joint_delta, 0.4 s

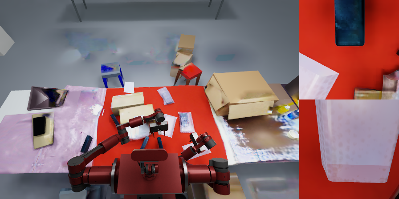R joints 116 -108 -56 -132 -44 137 11, 257 -390 99, 0 1 -100, -95 -30 -1, 92. L joints -138 -120 160 -56 -56 99 92, 357 -88 116, -33 -6 -94, -18 98 0, 92. Camera -90 -1 1381, 55 0 -83, -1 -100 0

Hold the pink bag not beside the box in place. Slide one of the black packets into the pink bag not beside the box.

R468481510495526468521501 L518505509495509488491467
